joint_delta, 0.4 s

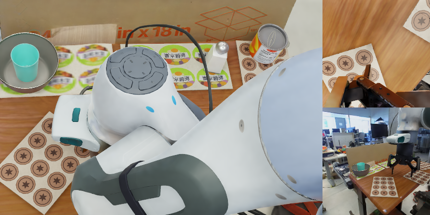R joints -21 21 30 -144 -29 161 -91, 439 118 40, 0 2 -100, -82 -58 -2, 88. Camera 159 196 861, 43 -20 -88, -8 -98 19

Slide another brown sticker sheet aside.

R542546521576460442432500
